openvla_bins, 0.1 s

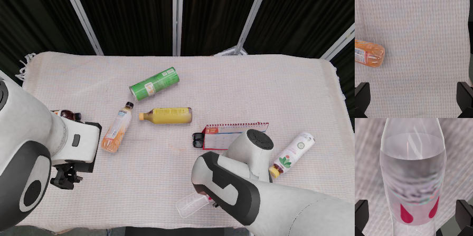R 106 254 773, -27 63 73, 46 75 -47, 85. L -234 102 553, -3 37 93, -8 93 -37, 85. Camera 867, 1 -36 -93

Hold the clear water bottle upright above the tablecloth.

127 130 130 128 128 128 255 128 128 128 128 128 128 255
